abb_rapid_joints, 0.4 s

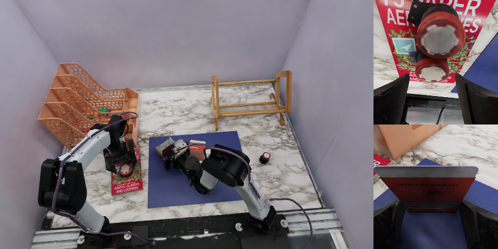R joints 50 127 40 85 14 1, 338 46 36, 80 60 -6, 60 -80 -1, 81. L joints -13 97 67 -58 0 -26, 262 239 67, 3 1 -100, 24 -97 0, 73. Camera -127 -18 934, 56 -2 -83, -7 -100 -2
T_ROB_R: MoveAbsJ [50.3,127.4,39.7,84.6,13.5,0.8], vmax, fine, tool0;
T_ROB_R: g_MoveTo 81.4;
T_ROB_L: MoveAbsJ [-12.7,96.5,67.1,-58.3,-0.3,-25.9], vmax, fine, tool0;
T_ROB_L: g_MoveTo 72.7;

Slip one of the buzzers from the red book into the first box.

T_ROB_R: MoveAbsJ [50.3,126.9,39.7,82.8,13.4,1.2], vmax, fine, tool0;
T_ROB_R: g_MoveTo 69.8;
T_ROB_L: MoveAbsJ [-12.4,97.8,66.0,-56.0,-0.6,-27.8], vmax, fine, tool0;
T_ROB_L: g_MoveTo 73.4;
